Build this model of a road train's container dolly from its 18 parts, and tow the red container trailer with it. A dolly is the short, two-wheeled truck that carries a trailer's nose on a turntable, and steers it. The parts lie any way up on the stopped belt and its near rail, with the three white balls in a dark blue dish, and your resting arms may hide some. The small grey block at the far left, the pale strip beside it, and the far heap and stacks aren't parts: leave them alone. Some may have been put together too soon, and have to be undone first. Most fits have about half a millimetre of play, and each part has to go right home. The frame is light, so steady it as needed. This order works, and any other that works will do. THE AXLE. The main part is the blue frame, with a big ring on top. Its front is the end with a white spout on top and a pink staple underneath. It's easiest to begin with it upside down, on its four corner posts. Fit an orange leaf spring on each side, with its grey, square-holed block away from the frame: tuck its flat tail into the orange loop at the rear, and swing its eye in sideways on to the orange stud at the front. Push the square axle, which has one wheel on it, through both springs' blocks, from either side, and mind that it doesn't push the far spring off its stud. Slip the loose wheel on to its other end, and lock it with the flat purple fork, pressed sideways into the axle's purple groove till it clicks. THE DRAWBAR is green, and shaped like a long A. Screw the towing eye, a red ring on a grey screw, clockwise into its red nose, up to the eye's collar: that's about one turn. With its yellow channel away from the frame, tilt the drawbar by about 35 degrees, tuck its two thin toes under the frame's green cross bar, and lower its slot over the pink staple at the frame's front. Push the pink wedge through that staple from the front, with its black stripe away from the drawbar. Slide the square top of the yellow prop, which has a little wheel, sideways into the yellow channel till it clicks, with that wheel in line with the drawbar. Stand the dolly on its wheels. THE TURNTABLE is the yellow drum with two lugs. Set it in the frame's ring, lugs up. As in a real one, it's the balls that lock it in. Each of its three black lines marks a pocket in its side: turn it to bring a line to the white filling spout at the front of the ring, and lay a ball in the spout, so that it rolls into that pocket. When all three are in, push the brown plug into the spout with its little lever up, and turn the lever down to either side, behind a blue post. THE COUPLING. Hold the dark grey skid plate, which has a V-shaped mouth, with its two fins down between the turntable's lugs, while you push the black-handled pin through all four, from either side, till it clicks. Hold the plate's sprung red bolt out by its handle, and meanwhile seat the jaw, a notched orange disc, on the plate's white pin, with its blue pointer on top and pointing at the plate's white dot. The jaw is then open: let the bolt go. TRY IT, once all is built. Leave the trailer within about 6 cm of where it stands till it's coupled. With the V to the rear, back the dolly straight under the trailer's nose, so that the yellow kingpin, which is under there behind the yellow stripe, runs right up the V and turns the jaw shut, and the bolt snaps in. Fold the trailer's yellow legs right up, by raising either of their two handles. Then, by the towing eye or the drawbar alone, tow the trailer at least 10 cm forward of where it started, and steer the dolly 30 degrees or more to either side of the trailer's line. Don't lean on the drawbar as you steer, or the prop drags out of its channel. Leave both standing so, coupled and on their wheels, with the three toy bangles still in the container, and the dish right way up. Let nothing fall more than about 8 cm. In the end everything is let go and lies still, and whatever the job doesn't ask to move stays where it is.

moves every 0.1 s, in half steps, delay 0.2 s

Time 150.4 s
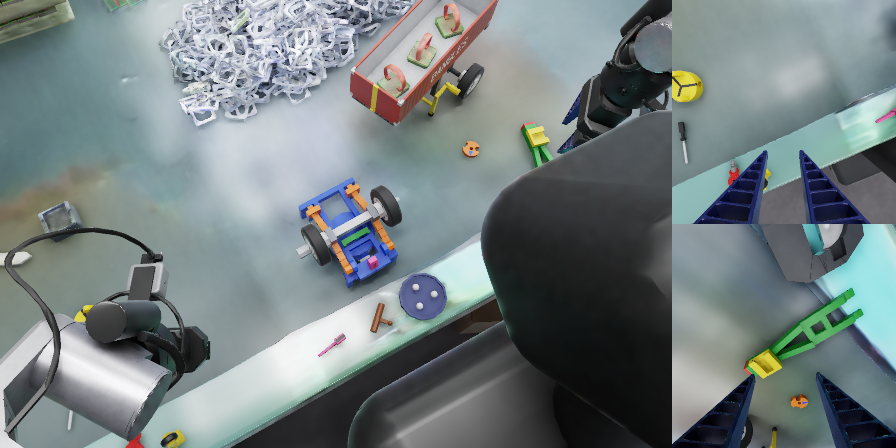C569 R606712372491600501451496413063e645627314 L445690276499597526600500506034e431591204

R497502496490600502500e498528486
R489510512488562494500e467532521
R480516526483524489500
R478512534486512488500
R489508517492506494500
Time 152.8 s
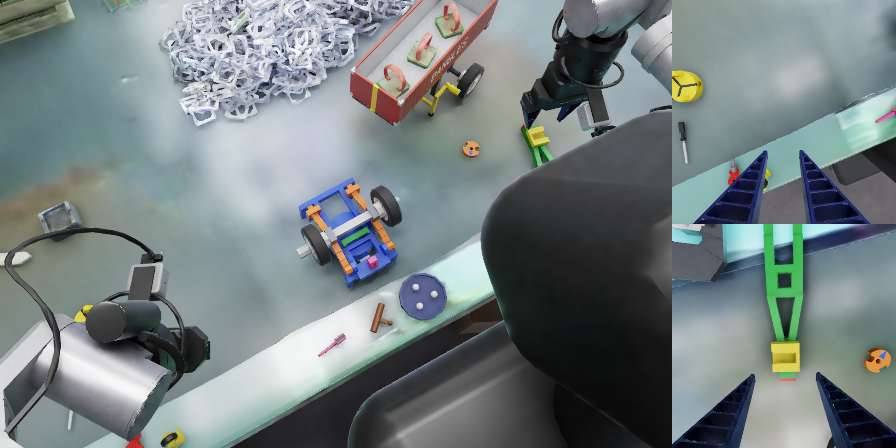C569 R601718383504599485403500474063e622635329 L445690276499597526600500506034e431591204

R504526493
R503522495
R504520496
R504516497
R502514496
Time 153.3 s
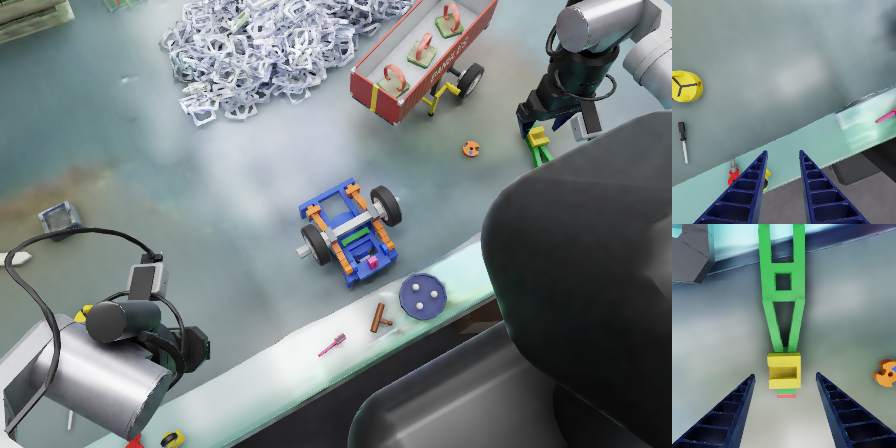C569 R601724381504599485403500474063e621637329 L445690276499597526600500506034e431591204

R502514496
R502514496
R504516497
R503510499
R501504498
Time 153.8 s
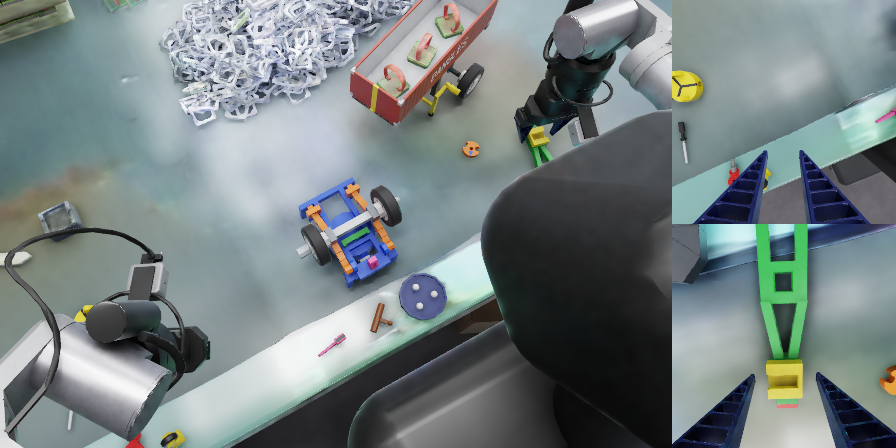C569 R601728381505599485403500474063e620638328 L445690276499597526600500506034e431591204

hold
hold
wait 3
R502500501499498502460
R502500501499498502460
R499500502502500501460
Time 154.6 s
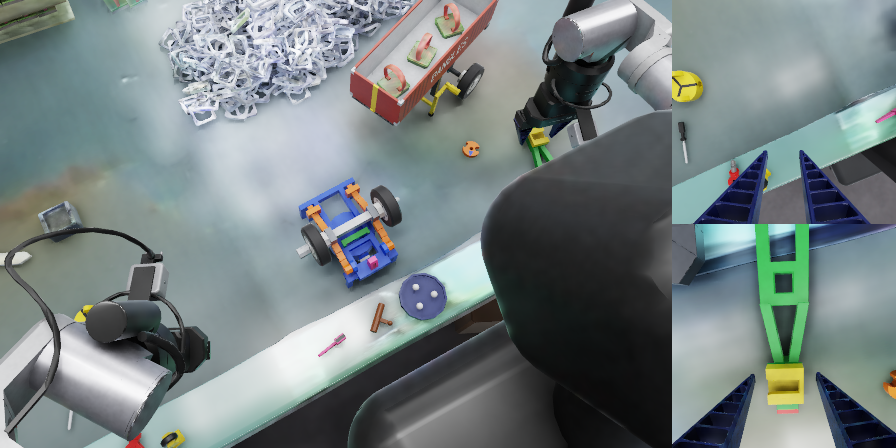C569 R602728381505599484404500473049e620639328 L445690276499597526600500506034e431591204

R496498503502500501468
R502500501500500500468
R502500501500500500468
hold
hold
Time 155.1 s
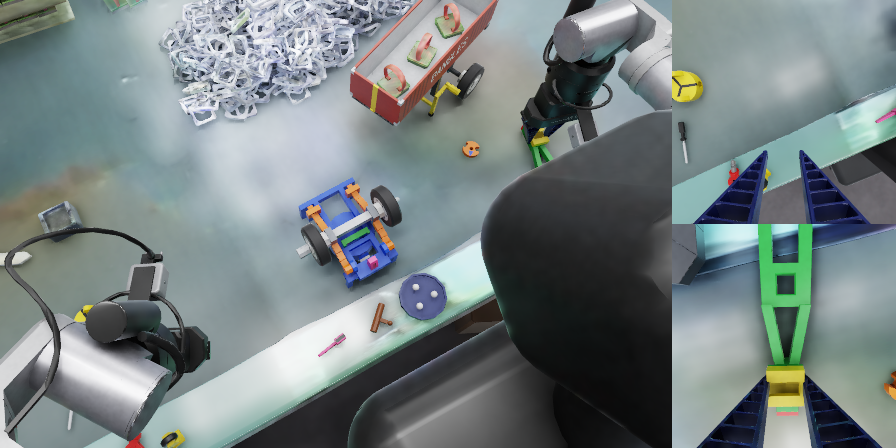C569 R602729381504599485404500474033e620639328 L445690276499597526600500506034e431593204

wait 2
Le498522490
Le500550478
Le500566473
L500502496e505570473
L500506491e508578475
L499510484e511586474
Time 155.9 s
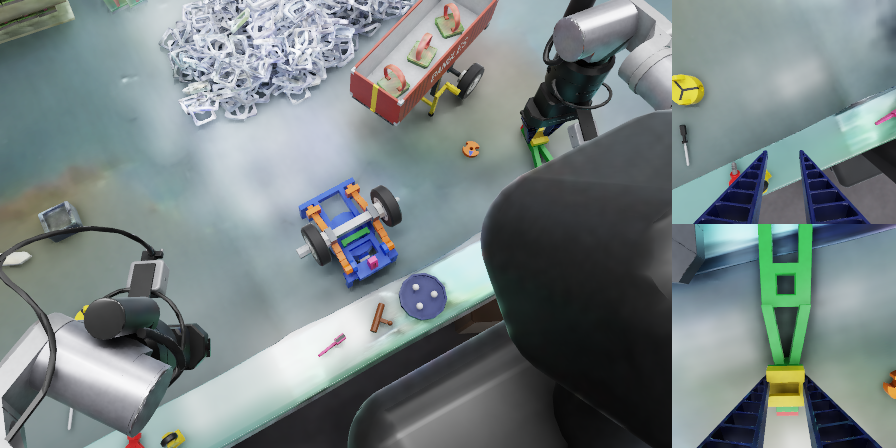C569 R602728381504599485404500473033e620639328 L445689278498596528600500505034e431602201

L496506487e517592475
L493502487e521596477
L494500490e524598483
L495500493e523578489
L496500494
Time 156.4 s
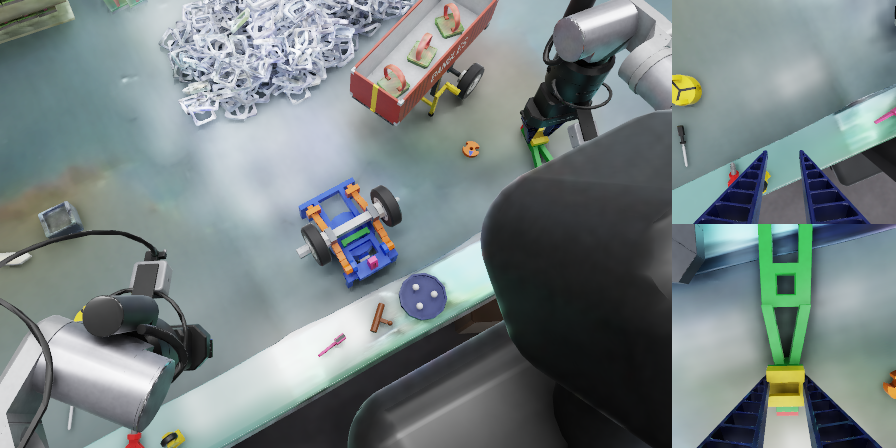C569 R602728381504599485404500473033e620639328 L445690277499596526600500505034e432616198

L495502493
L496502494
L497500496
hold
hold
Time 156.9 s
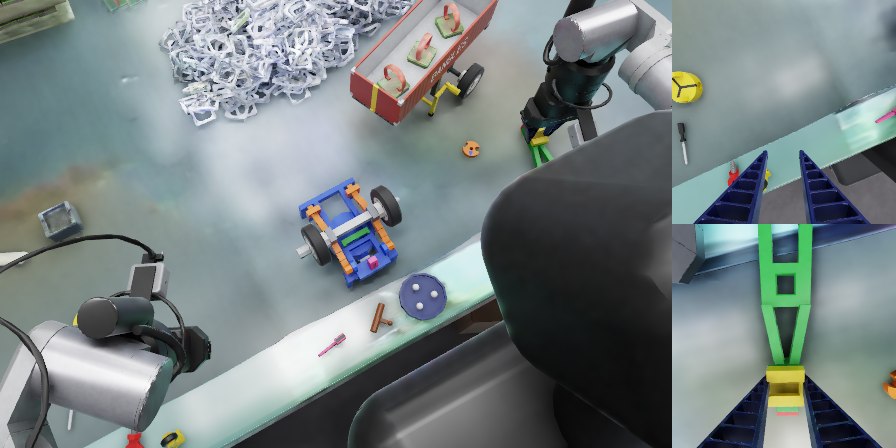C569 R602728381504599485404500473033e620638328 L445690276499597526600500506034e435622196

R500486500 L484510474
R500474500 L469520451496500498500
R500472500 L465522444
R499472497 L464522446
R501470498 L465524442496498500500
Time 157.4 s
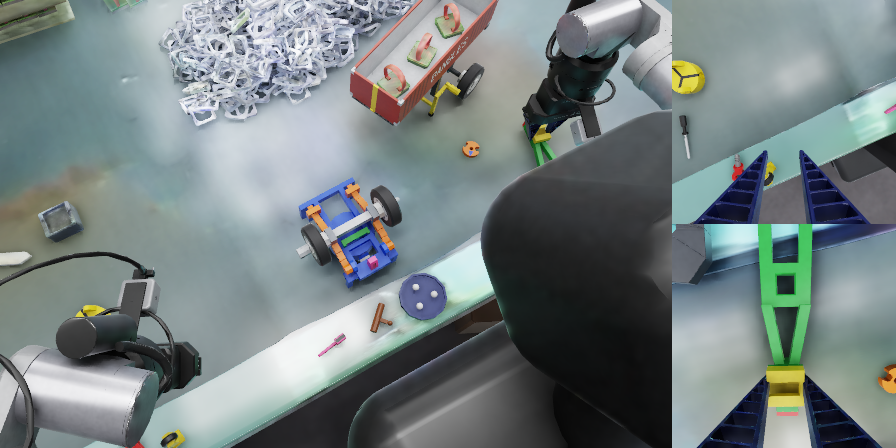C569 R602725381504599485404500473033e622637328 L440693269499597525600500505034e438622190

R500472500 L468522443496496500500
R499468493500488504490 L466520447496498498500
R498460486501478507490 L465522442
R502462487502478505490 L465522444496496498500
R499462488501476507490 L465522444
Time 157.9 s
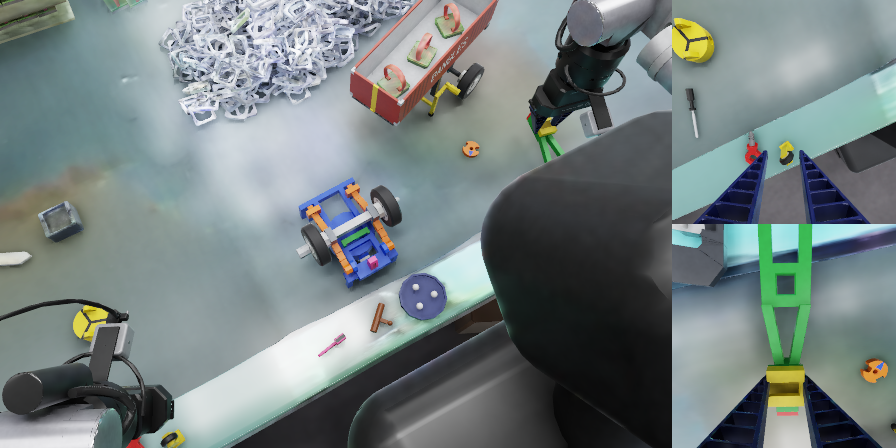C569 R602716380503599486406498466033e627634327 L431699255499597522600500504034e444621180

R498460486501474507490 L464522443497498501500
R500462487502476505490 L467522445
R498464486502476505490 L467520445496498498500
R501462485501474507490e528466494 L465522442
R500464487501476507490e525464495 L464522446496498500500
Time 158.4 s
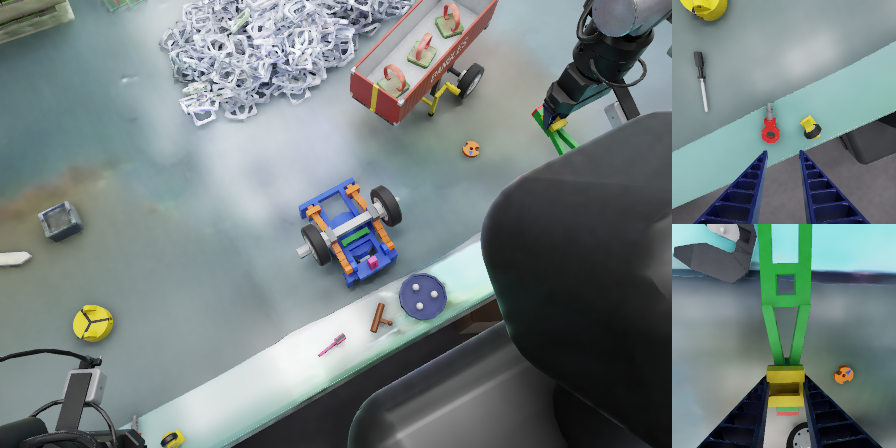C569 R601706377500599488416493446033e634629324 L423704241500598520600499505034e450621173

R501466485502472505490 L482512469
R496466478503464508490 L496502491
R493466478504464509490
R491472478506464510490
R490478475506464510490
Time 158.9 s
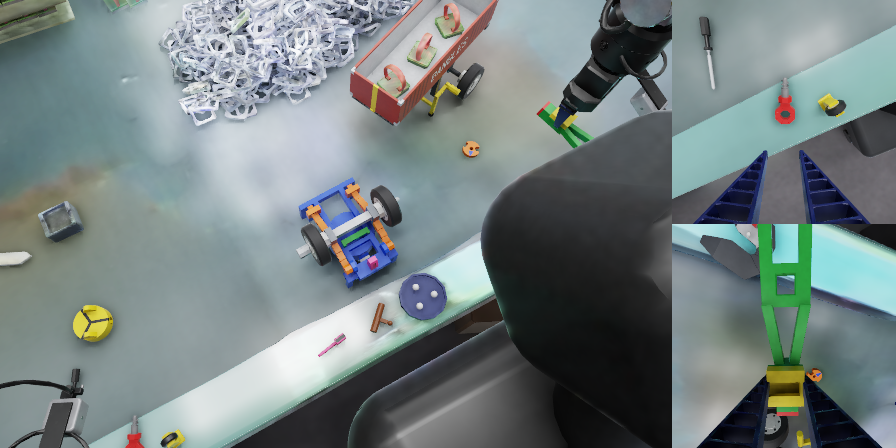C569 R601697372496599489436489424033e641622322 L418707235499598518600500505034e452620172

R490480475505464507490
R490482475505464507490
R489482477506464510490
R490482475504464509490
R489482477505464507490
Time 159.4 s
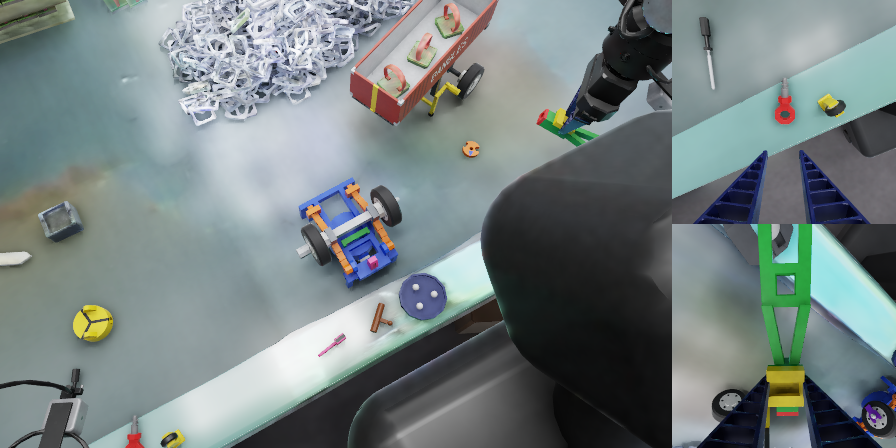C569 R598692366491599493466490407033e646618317 L418707235499598518600500505034e452620171

R489482477507464508490
R488484476506464510490
R487488478507464508490
R486490479508464506490
R486494479510464507490
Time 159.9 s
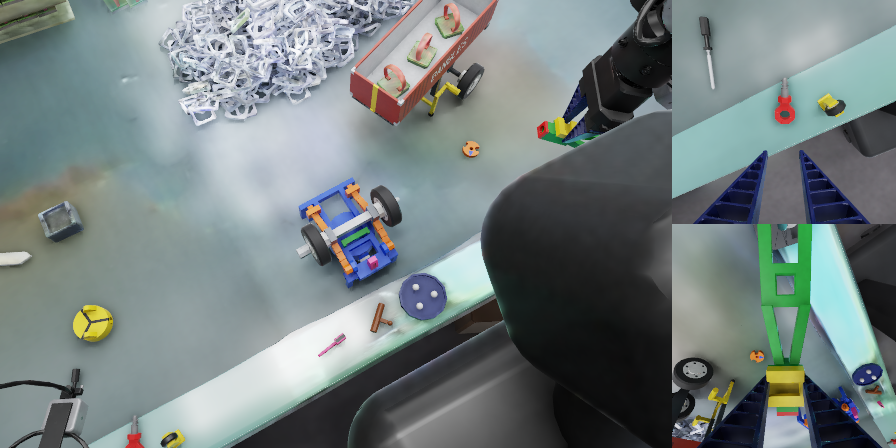C569 R595688360485599495499495400033e650615313 L418707235499598518600500505034e452620171

R485498481510464507490
R483500480510466507490
R483500480510466507490
R490500488504480504490
R491500491504482504490
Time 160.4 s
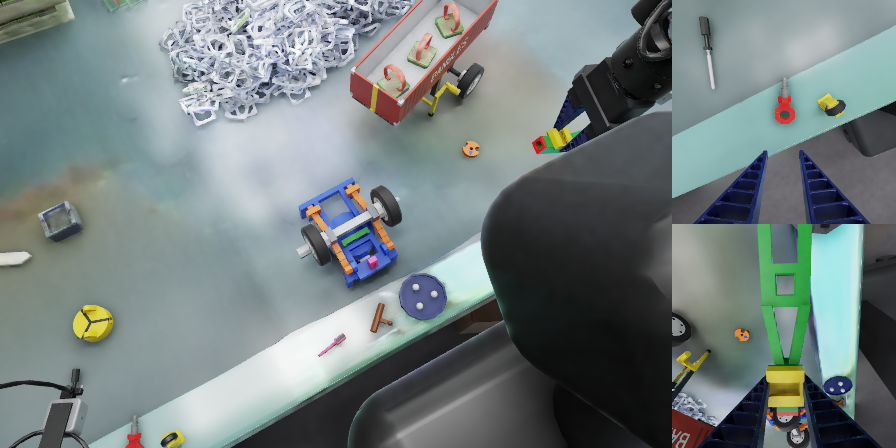C569 R591687355480598498532505406033e652616310 L418707235499598518600500505034e452620171

R490500488506478505490
R489500486504478504490
R493500492504488502490
R492500494504488502490
R491500491505484503490
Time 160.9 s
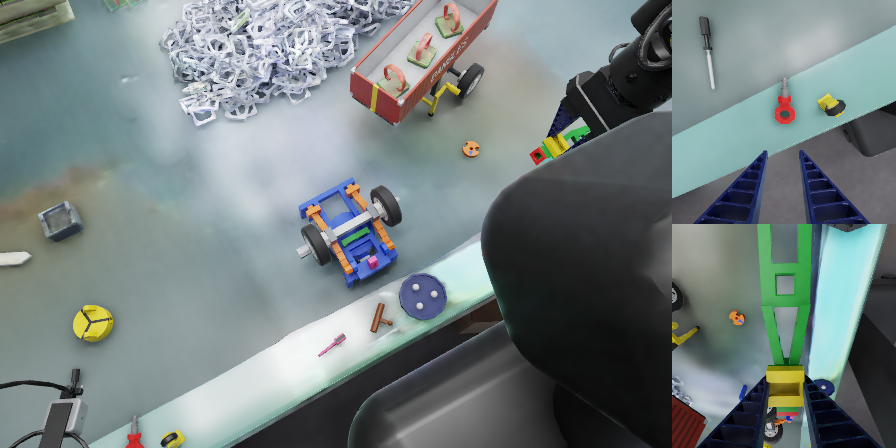C569 R589687353478598499547510412033e652617308 L418707235499598518600500505034e452620171

R489500490504482504490
R491502491504482504490
R494500495503492504490
hold
hold
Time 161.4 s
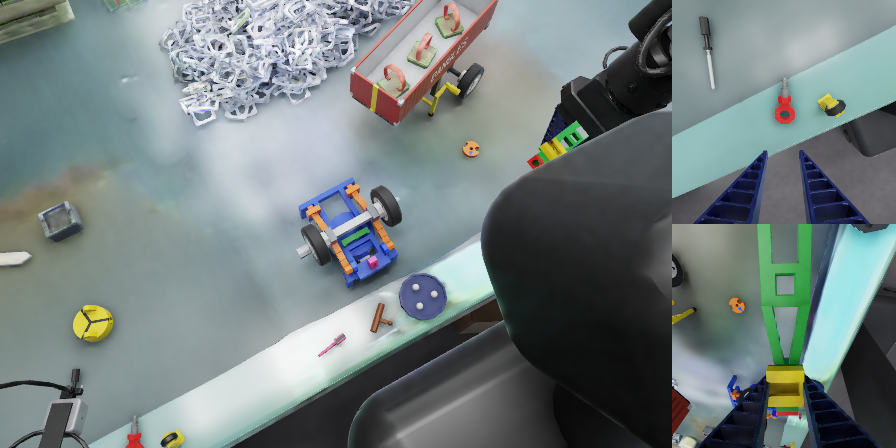C569 R587687351475597500557515420033e653618307 L418707235499598518600500505034e452620171

hold
R492500494504484502490
R487500487509468505490
R481500484513464505490
R480500486513466505490
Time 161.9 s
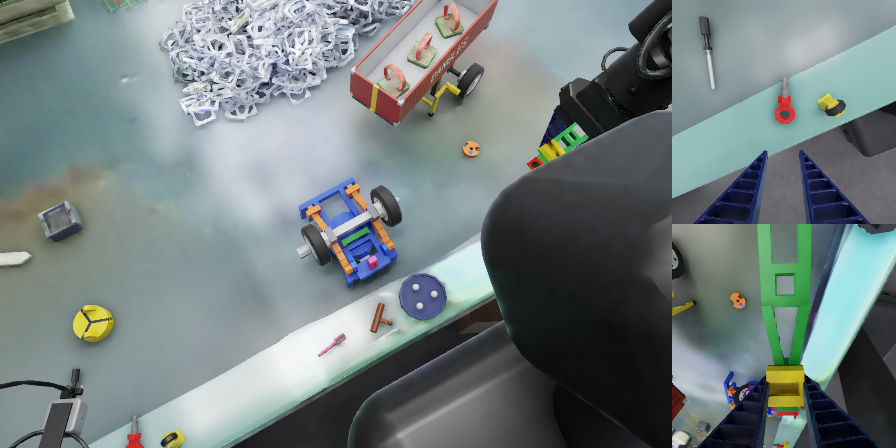C569 R586687350474596501566518427033e653618307 L418707235499598518600500505034e452620171

R479500487513466505490
R481500488515466505490
R479500487515466505490
R479500487513466505490
R479500487514466503490
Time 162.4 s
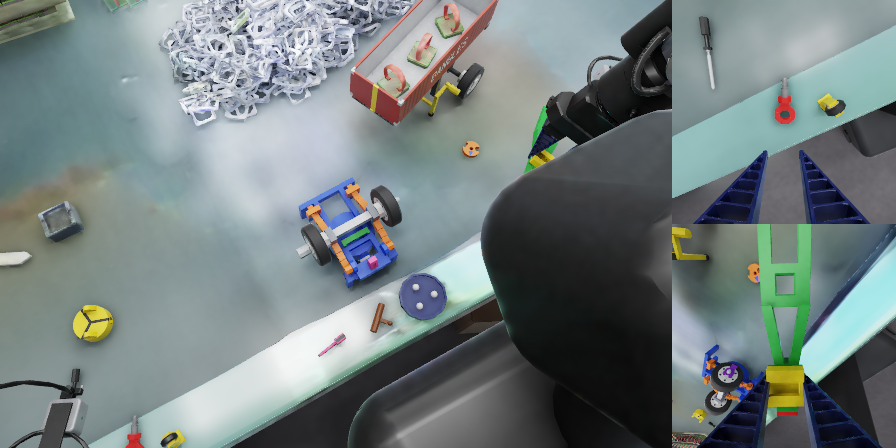C569 R581687346469595505584530455033e653620305 L418707235499598518600500505034e452620171

R479502487514466503490
R479500487515464505490
R479500489515466505490
R480502490516466504490
R479504489516466504490
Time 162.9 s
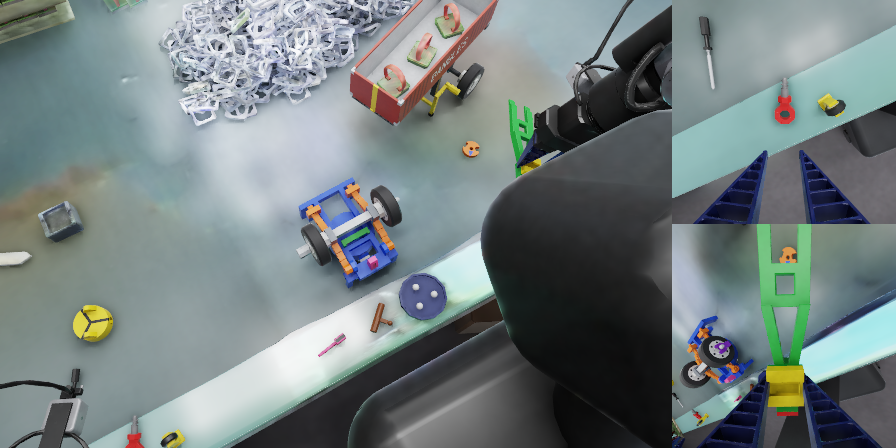C569 R576687344463593507592537488033e653622304 L418707235499598518600500505034e452620171

R478504491517466502490
R477504493517466502490
R476504495517468502490
R478506495517468502490
R476506495519466503490
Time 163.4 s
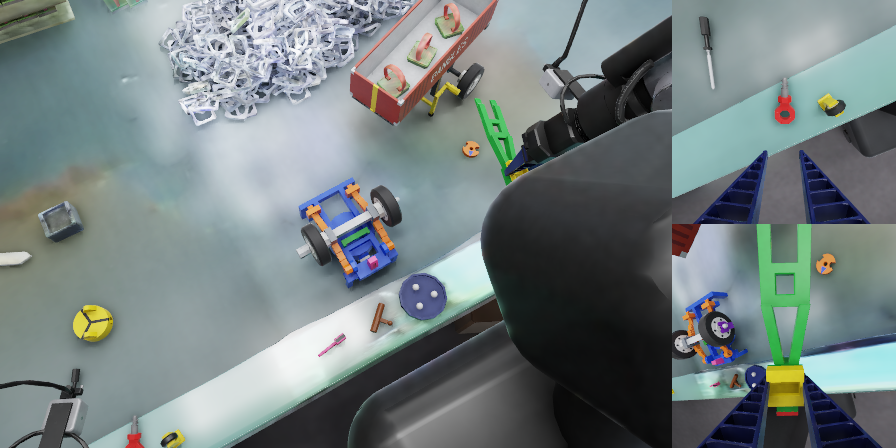C569 R571688343459591510590538523033e653623304 L418707235499598518600500505034e452620171

R476506495519468503490
R476506495517468502490
R476506495518466500490
R477506497520466501490
R477508497519468503490
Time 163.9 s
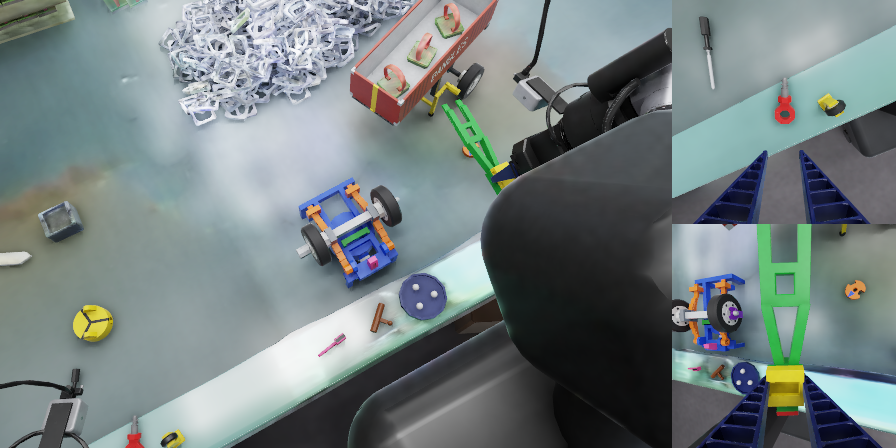C569 R565689342455588512577532555033e652625305 L418707235499598518600500505034e452620171

R479510498520468501490
R480510499520468501490
R482510500520468501490
R483512503521470499490
R485512503518472500490
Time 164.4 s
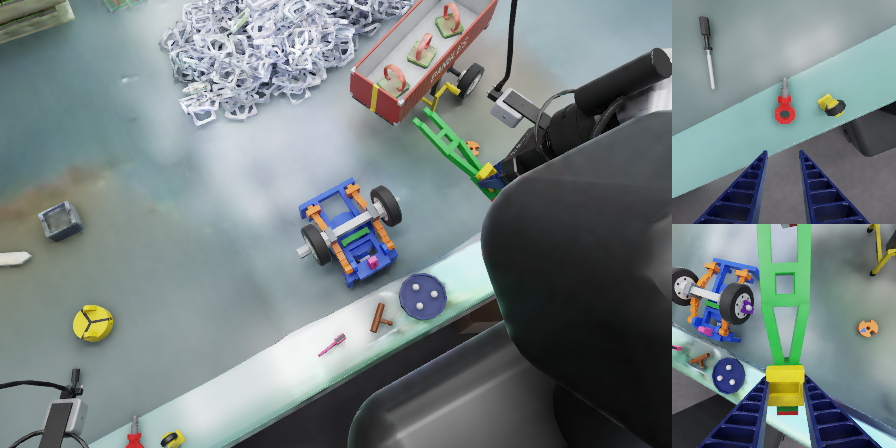C569 R560691343450585515556519580033e651626305 L418707235499598518600500505034e452620171

R486510502515476501490
R491510504513482500490
R492510503513482500490
R492510503513482500490
R492510503512482499490
